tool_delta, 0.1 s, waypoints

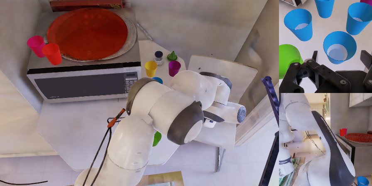R 251 995 584, -45 70 56, 79 2 61, 87. Camera 1093, 0 84 55, 100 0 0

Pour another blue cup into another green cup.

R492505540498498499501
